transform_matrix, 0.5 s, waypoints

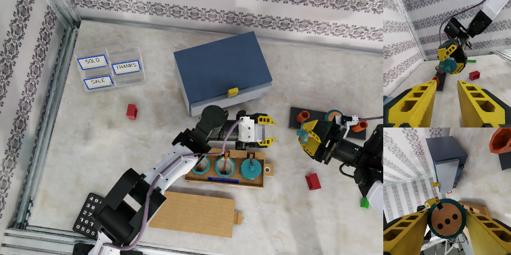R 410 -198 145, 40 88 -27, -29 -16 -95, 59. L 397 -100 169, 13 -99 -9, -98 -11 -18, 33. Camera 188 83 946, 24 3 -97, 13 -99 0
right matrix: 0.871 -0.286 0.400 0.410 -0.455 -0.159 0.877 -0.198 -0.187 -0.945 -0.268 0.145; gripper: 0.059
left matrix: -0.164 -0.978 0.128 0.397 -0.114 -0.110 -0.987 -0.100 0.980 -0.176 -0.093 0.169; gripper: 0.033

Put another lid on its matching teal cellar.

right matrix: 0.863 -0.260 0.433 0.405 -0.445 0.013 0.895 -0.175 -0.238 -0.965 -0.105 0.184; gripper: 0.018
left gripper: 0.034
